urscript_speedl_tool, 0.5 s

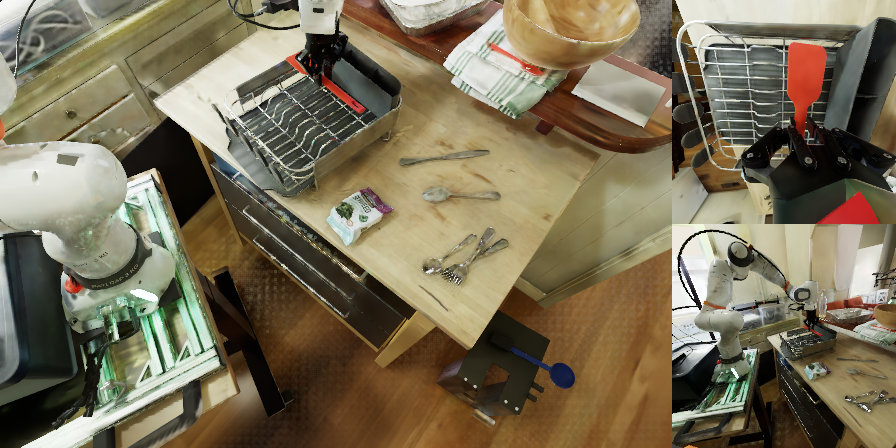R -31 613 710, -2 100 1, 76 1 65, 24. Camera 777, 0 89 46, 100 0 0

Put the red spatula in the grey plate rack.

speedl(in_tool([0.012, 0.007, 0.086, 0.00, 0.00, 0.00]), a=5)
rq_move(254)
